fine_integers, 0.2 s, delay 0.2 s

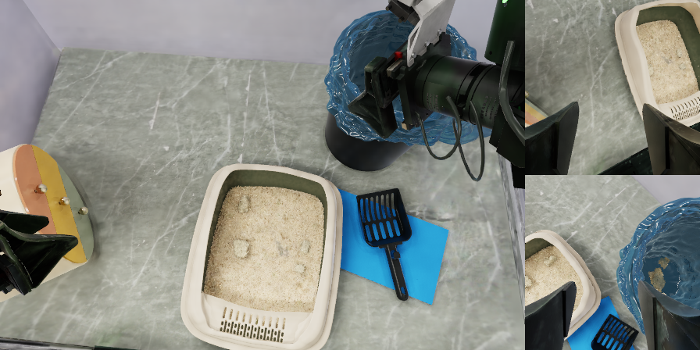R 435 -130 364, 58 60 -55, 73 -68 4, 61. L 227 280 308, 73 -47 -50, -38 -88 27, 59. Camera 156 -5 770, 34 3 -94, 8 -100 0
43535,-12964,36390,-22717,-10245,-12529,6092,22651,28049,30844,23818,-3061,12591,5944

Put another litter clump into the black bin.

40664,-8056,30326,-22236,-12160,-10481,6196,22675,28070,30871,23822,-3073,12606,5994
